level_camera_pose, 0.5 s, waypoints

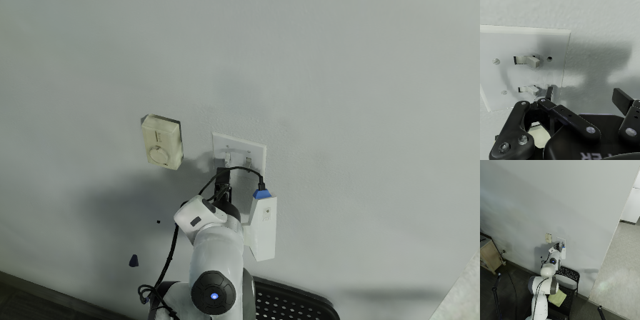R -21 818 664, 3 40 92, -1 92 -40, 89. Camera 1226, 1 74 68, 100 -1 0
R495705416503540592499592460089

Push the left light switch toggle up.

R495705417504542591500591458089
